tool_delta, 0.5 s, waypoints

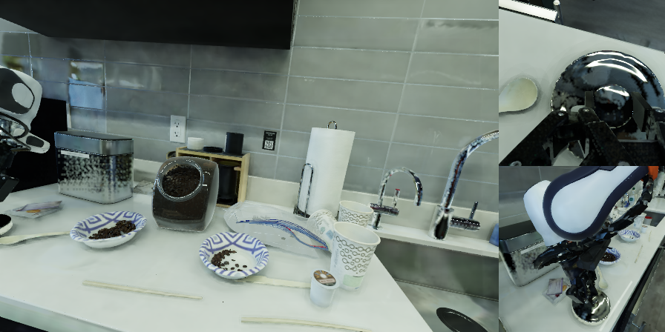R -586 251 395, 4 89 -44, -100 1 -8, 42. Camera 301, 2 18 98, 99 -11 0

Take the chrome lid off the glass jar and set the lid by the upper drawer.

R487510494500499502521
